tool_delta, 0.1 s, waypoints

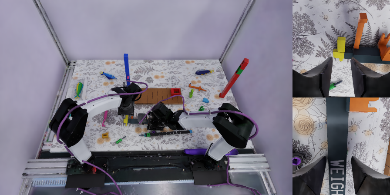R 71 873 434, -48 80 36, 4 -39 92, 45. L -91 828 461, -4 92 38, 100 5 -1, 32. Camera 899, 2 82 57, 100 -2 0

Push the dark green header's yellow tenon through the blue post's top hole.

R501500499501500501455 L500500500500501500501
